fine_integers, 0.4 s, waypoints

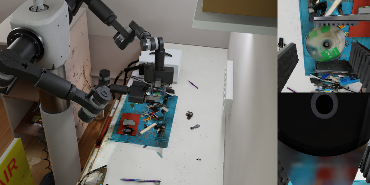R 568 27 180, 100 4 -6, 4 -100 0, 52. L 571 31 201, 0 0 -100, -100 -5 0, 58. Camera 785 -1495 1327, -16 79 -59, 98 20 0
56754,2734,17972,-22655,-494,-21309,5222,57095,3092,20099,-22754,21660,102,5816

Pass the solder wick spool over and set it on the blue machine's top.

56754,2706,17974,-22656,-493,-21312,4628,57139,3006,22354,-22674,21788,-110,5670
